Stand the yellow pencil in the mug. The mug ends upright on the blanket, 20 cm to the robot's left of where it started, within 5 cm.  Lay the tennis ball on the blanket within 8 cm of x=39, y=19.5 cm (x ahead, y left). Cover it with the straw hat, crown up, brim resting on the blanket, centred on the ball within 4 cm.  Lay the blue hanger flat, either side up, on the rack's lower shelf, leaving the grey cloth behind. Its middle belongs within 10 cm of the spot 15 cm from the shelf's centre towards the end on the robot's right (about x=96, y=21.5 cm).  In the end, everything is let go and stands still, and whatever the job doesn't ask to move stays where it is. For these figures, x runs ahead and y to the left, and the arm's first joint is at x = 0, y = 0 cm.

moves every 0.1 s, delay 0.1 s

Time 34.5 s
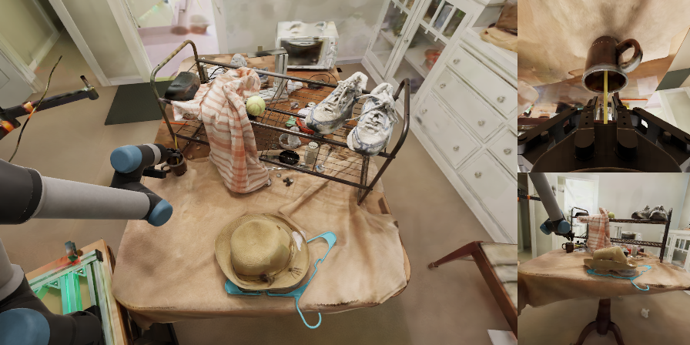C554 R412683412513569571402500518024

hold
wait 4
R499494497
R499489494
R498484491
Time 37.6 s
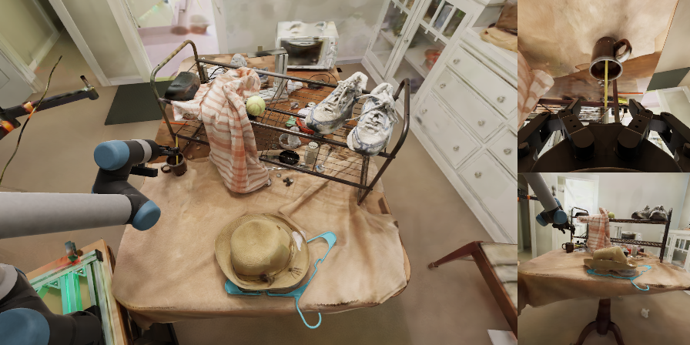C554 R413669404514570570402502518078

R579433477493493481500
R592417466491492477500
R574432470493494481500
R575424461492493480500
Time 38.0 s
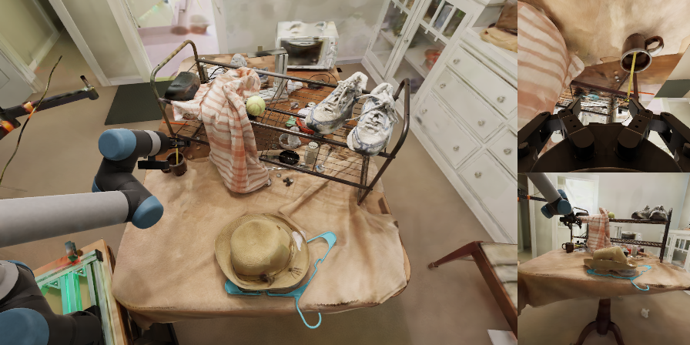C554 R431654398521571567402518512078

R572419452490493479500
R571413443489492479500
R565413439488492479500
R553422442489492482500
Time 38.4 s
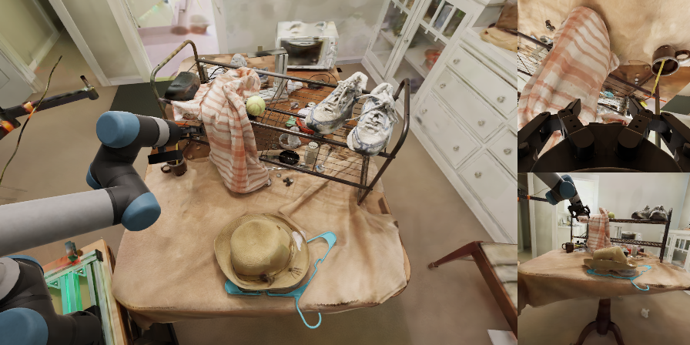C554 R448635387529572562406535504078

R538439453491494486500
R524459468494496491500
R514475481497498495500
R508486490498499497500
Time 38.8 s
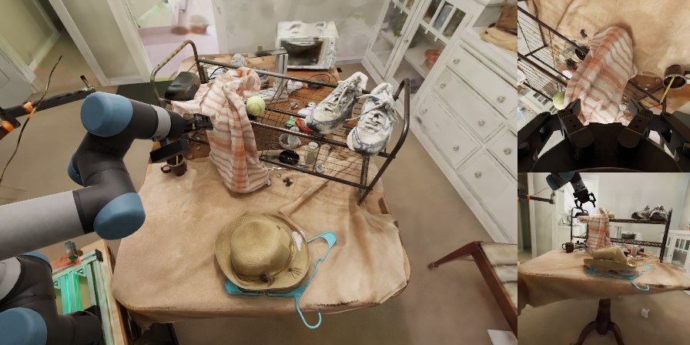C554 R456622376534573559411545496078

R505492496
R503495499
R502497500
R502498500
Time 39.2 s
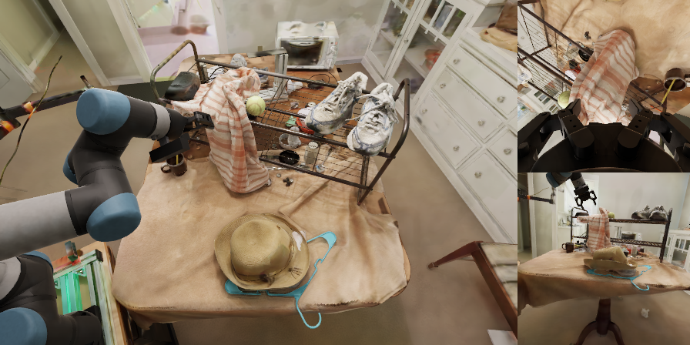C554 R457620375535574558411545496078

hold
hold
hold
hold
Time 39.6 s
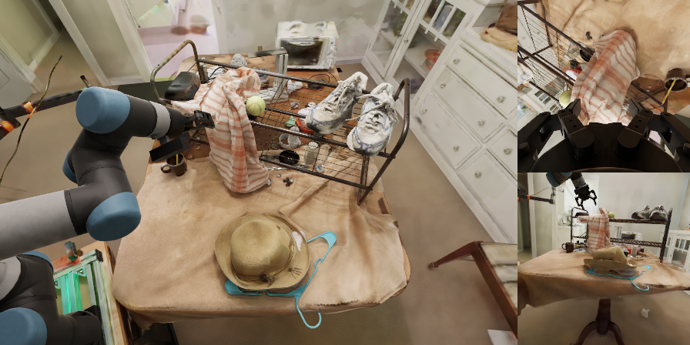C554 R458619375535573558411546495078

hold
R501500501
R505498504498497499500
R511496509496494498500
R519493514493490496500
R526490520490486495500
R533487526487481494500
R538485531485477493500
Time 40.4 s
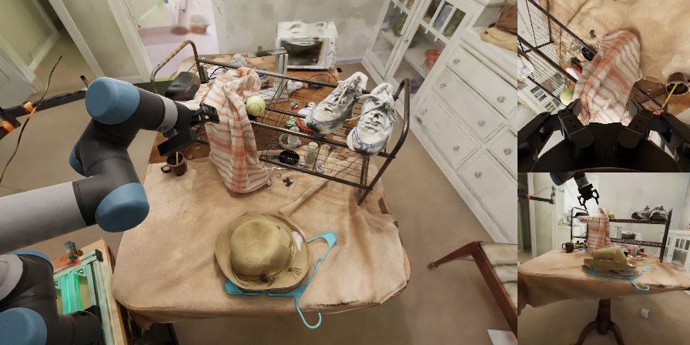C554 R463617378533576557414548485078

R542485535483473492500
R545485538482470491500
R547486539481467491500
R547488540480464491500
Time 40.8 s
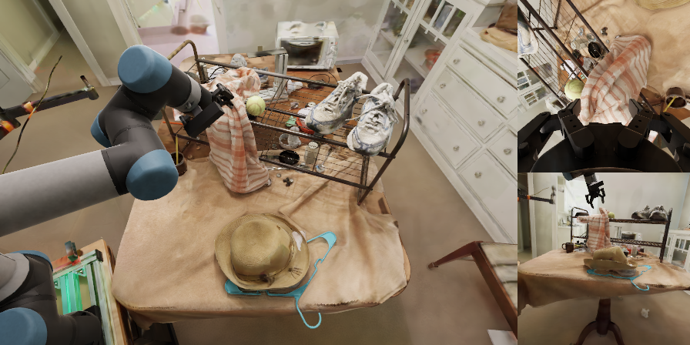C554 R474613386526581552424550459078

R545490540480461491500
R543493539481459491500
R539496538482458492500
R535499535483458493500
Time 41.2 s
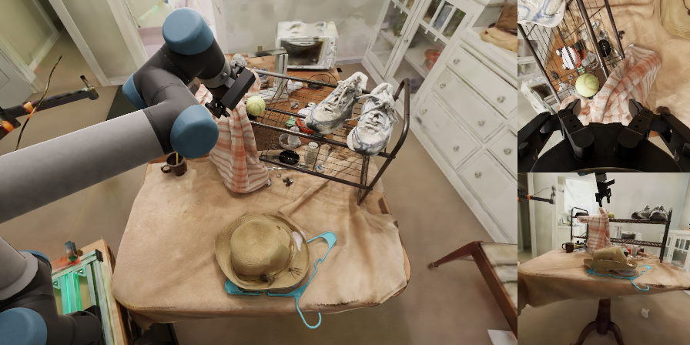C554 R485610396517588545446546430078

R531502532484458494500
R526505529485459495500
R521507526487460496500
R516509522489462497500
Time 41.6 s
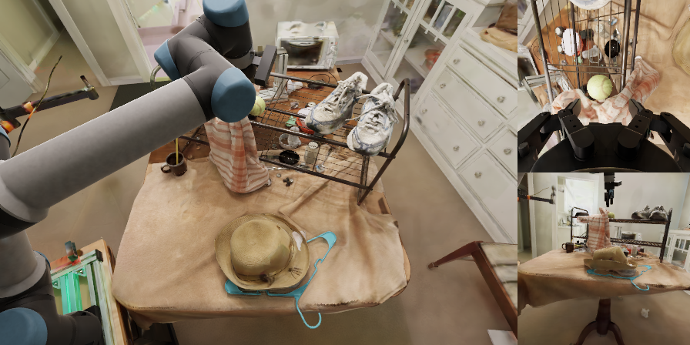C554 R493610403507593537476537410078

R512511518490465498500
R508511515492469499500
R505511512493474500500
R502510509495479500500
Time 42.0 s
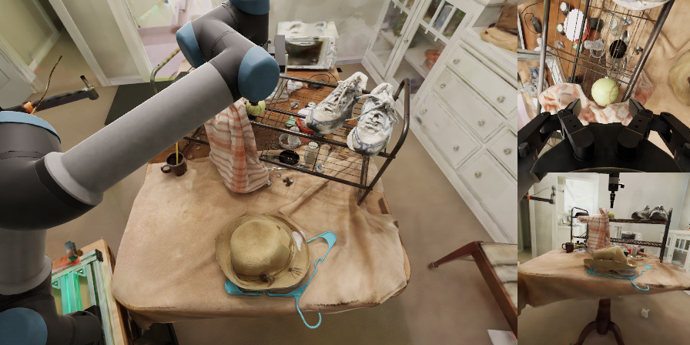C554 R496612407500595530503530405078

R501508507496485500500
R500507505498490500500
R499505503499494500500
R499504502499497501500
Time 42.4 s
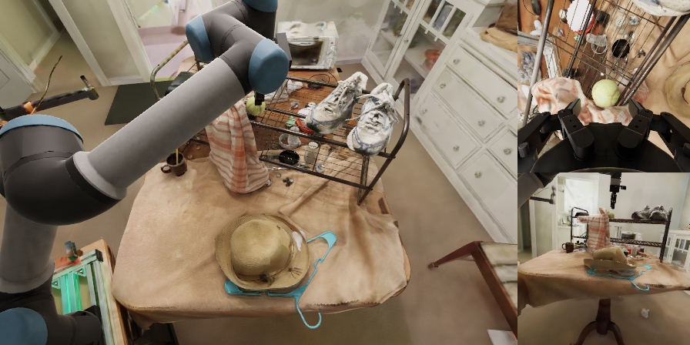C554 R497613408496596528514528405078

R498503502
R498503502
R498503502
R499502501
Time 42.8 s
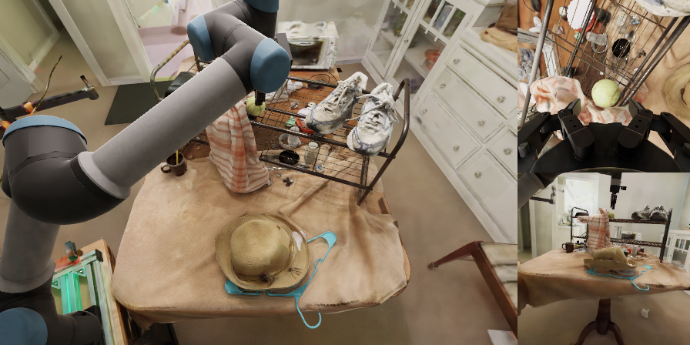C554 R497614409495596527515527405078

hold
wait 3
R501504501500495499500
R501509501500490499500
R502514502500485500500
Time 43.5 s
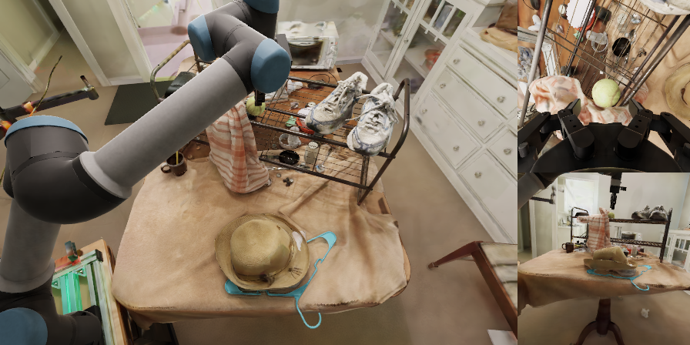C554 R497614409495596527517527405078

R502517503500482500500
R501520504500486500500
R501521504500490500500
R500522504500494500500
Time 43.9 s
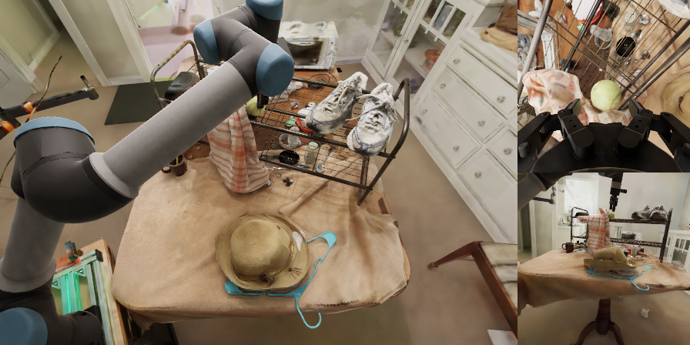C554 R497619410491596526530527408078

R499524505
R499525506
R498525506
R498523506
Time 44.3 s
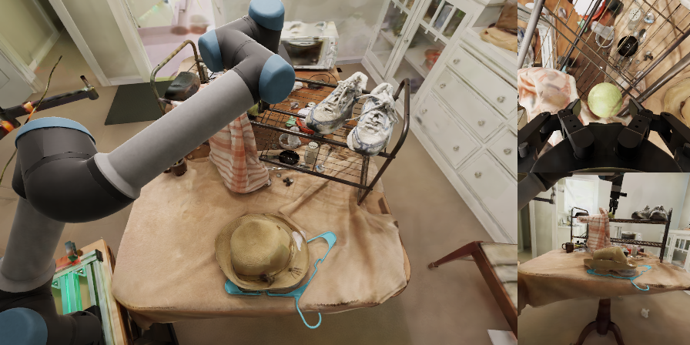C554 R497625411490596526532527409078

R498517504
R498512503
R498508502
R498504501501500500460
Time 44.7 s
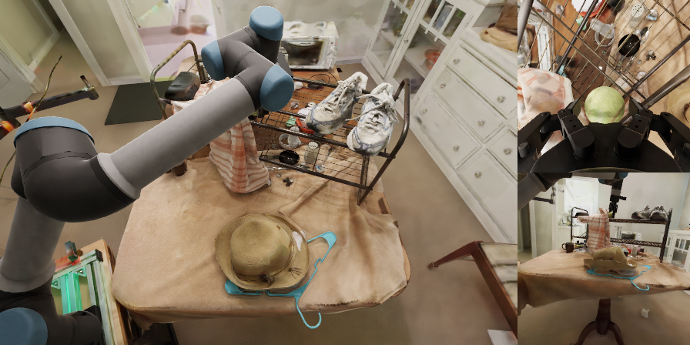C554 R496630412490596525532527409078

R499501500501501499460
R499499500500501499460
R499497500
R499497499500500500460
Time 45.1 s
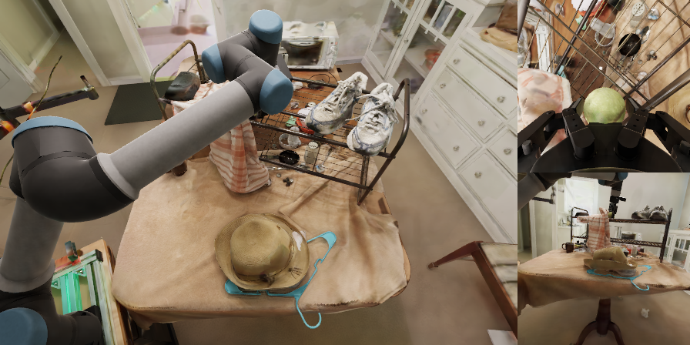C554 R496631413490596526532527409060

R499497499500500500460
R499497499500500500460
R500497499500500500460
R500497499
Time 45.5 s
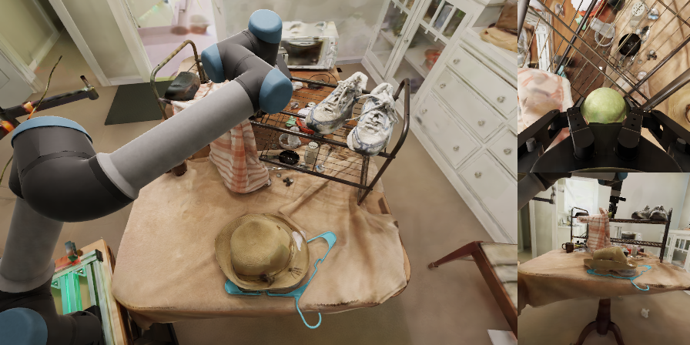C554 R496631413490596526532527409060

R500497499
R500498500
hold
R501493499
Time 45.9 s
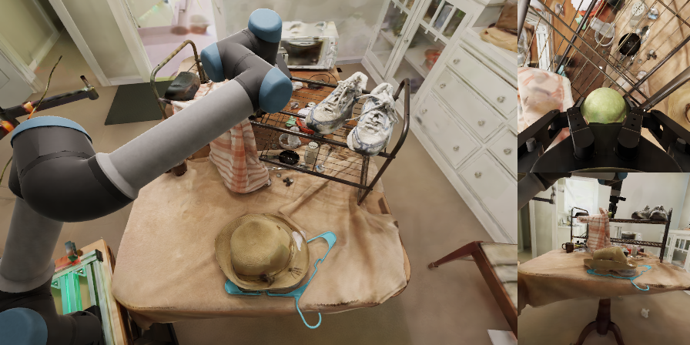C554 R496630412490596525532527409060

R501488498
R501482498
R502480497
R502479497
